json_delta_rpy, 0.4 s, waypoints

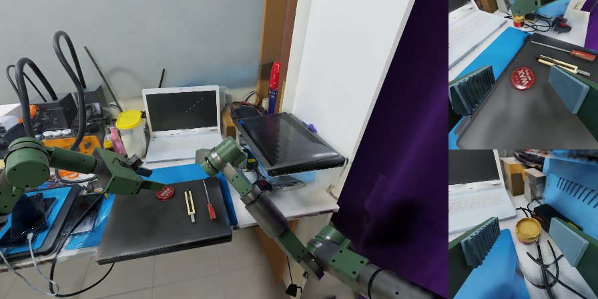R 776 -156 71, 82 -34 -45, -38 -92 0, 67. L 640 96 107, 36 -66 -66, -88 -47 -1, 72. Base. Head -12 33. Camera 133 -12 510, 83 -17 -54, -20 -98 -1

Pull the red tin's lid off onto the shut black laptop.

{"done": true}
